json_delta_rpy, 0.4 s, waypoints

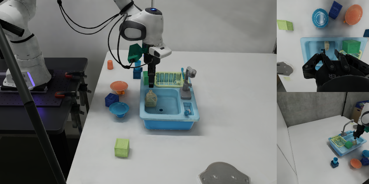R 574 -52 173, 0 0 -100, 3 100 0, 45. Camera 536 -1041 846, -2 81 -59, 100 2 0

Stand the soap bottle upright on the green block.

{"arm": {"position": {"x": 0.3, "y": -6.0, "z": -22.9}, "rotation": {"roll": -0.1, "pitch": 0.0, "yaw": 0.0}, "grip": 0.52}}
